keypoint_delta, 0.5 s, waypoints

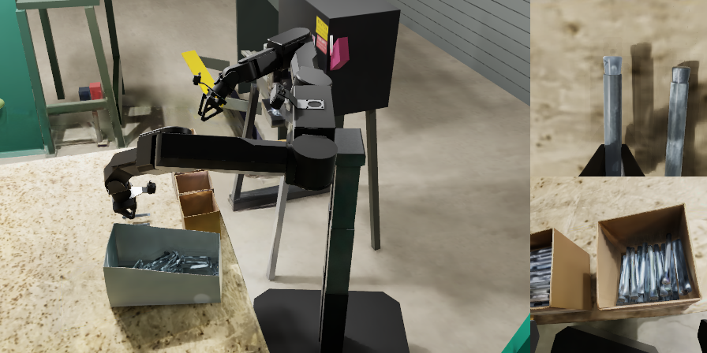R -217 1013 1862, -60 72 -35, -20 29 94, 99. L -423 1178 1508, 14 97 18, 24 14 -96, 9. Base. Camera 1203, 0 56 83, 100 0 0

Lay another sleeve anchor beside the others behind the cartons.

R500500500500499496499501505 L498505500498499507502502490 B500500500
